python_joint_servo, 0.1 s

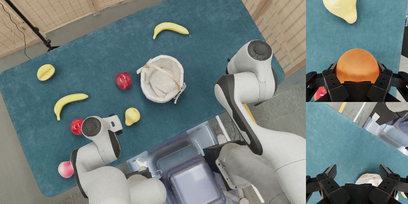R joints -13 -42 11 -154 8 112 89, 330 -252 303, 1 0 -100, -63 78 -1, 85. L joints 7 -24 4 -174 3 151 46, 295 302 111, 0 0 -100, -99 -11 0, 69. Camera 150 127 1332, 18 -6 -98, -31 -95 0
right.servo_j([-0.225, -0.728, 0.192, -2.680, 0.136, 1.963, 1.548])
right.gripper.move(0.085)
left.servo_j([0.121, -0.410, 0.067, -3.035, 0.060, 2.630, 0.804])
left.gripper.move(0.069)

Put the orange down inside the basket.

left.servo_j([0.092, -0.457, 0.031, -2.999, 0.031, 2.538, 0.742])
left.gripper.move(0.030)
